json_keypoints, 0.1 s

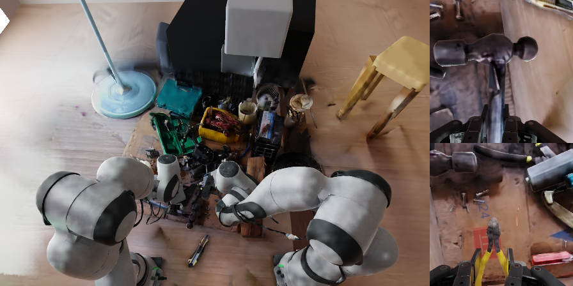R 279 -39 71, 1 1 -100, 95 -33 0, 37. L 255 192 24, -30 0 -96, -90 35 28, 21. Camera -101 10 1187, 54 0 -84, -2 -100 -1
{"right": {"points": [277.8, -40.3, 191.3, 251.6, -30.0, 71.2, 305.7, -48.7, 71.5]}, "left": {"points": [290.8, 191.4, 138.5, 236.8, 198.9, 29.7, 274.0, 184.6, 18.1]}}

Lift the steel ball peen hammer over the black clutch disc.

{"right": {"points": [284.8, -70.5, 214.4, 275.7, -66.8, 94.4, 294.3, -74.5, 94.4]}, "left": {"points": [290.7, 191.7, 138.5, 246.2, 195.5, 26.6, 264.1, 188.6, 21.0]}}
